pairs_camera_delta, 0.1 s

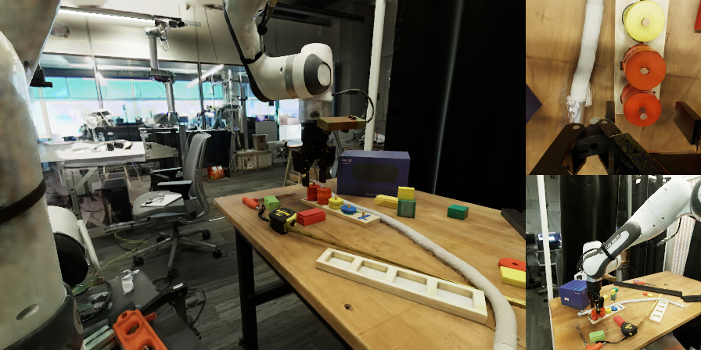R 143 19 721, 4 97 22, -84 15 -53, 56. Camera 246, -3 -98 -22

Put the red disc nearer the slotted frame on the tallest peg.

position x=+13 y=-24 z=-29 rotation rx=-0.3 ry=+4.2 rz=+1.4 grip=+1
